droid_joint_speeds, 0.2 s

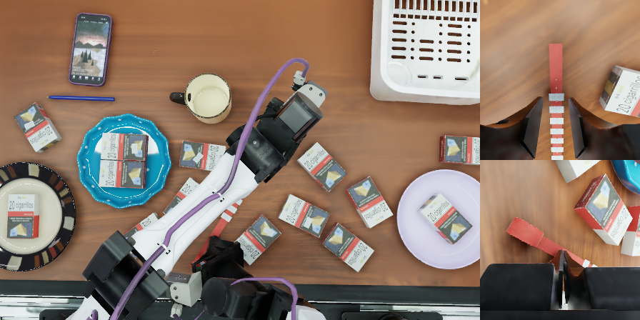R joints 72 101 39 20 9 -35, 171 55 18, 38 64 -67, 86 1 50, 0. L joints -46 139 117 -42 -6 -12, 384 -77 28, 36 -23 -90, -54 -84 0, 35. Camera 278 -22 844, 8 2 -100, 0 -100 -2

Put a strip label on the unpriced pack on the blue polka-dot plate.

[0.00, 0.00, 0.00, 0.00, 0.00, 0.00, 0.99, 0.00, -0.01, -0.05, 0.04, 0.00, 0.00, 0.60]
